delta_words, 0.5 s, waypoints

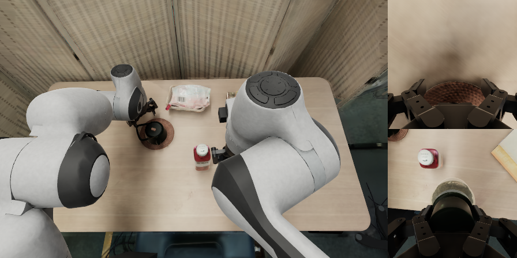R 96 569 170, 0 100 0, 99 0 10, 61. L -243 874 455, 0 100 -2, 76 2 65, 85. Camera 901, -2 91 42, 100 3 0

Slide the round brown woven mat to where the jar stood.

R right 0 close 40 L right 1 down 18 away 4 tipaway 1
